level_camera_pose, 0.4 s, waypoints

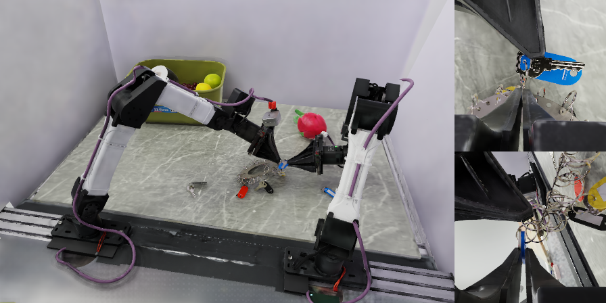R 191 605 710, -95 20 24, 16 97 -18, 4. L 150 605 726, 87 36 -34, -36 0 -93, 2. Camera 705, 0 62 78, 100 0 0
R548651427405520524516597482004 L538651432587536466464500407002

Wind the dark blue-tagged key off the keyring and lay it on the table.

R548651429405518525514597482000 L538651431587535464462499407000
